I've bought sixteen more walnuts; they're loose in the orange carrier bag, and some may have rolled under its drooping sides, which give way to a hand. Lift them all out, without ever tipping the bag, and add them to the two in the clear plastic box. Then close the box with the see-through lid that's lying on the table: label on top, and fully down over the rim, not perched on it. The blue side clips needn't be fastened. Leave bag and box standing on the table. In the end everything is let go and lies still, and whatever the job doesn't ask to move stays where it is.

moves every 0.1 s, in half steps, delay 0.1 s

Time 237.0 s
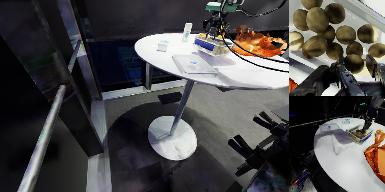C539 R605542446500600502421498562046e629455328

hold
hold
hold
hold
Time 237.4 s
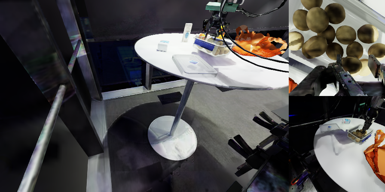C539 R605542446500600502421498562049e629454328

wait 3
R501458498
R501416498
R507372494501506502500
R514344490501512502500
R542344486501522502500
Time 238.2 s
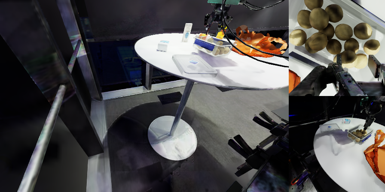C539 R605532446499600504422497562049e630451327

R568358483501528502500
R588402481501530504500
R598442481501528504500
R599472474499526504500
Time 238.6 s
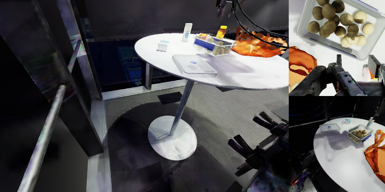C539 R614511446499600507430494571049e634443322

R568490477499520504500
R563496480502520506500
R564498482504522507500
R576500481504526507500
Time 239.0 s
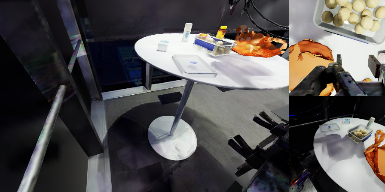C539 R628509443500600507437494578049e638438319

R560498483502522508500
R564496482503522510500
R564496484505524509500
R574496483507528510500
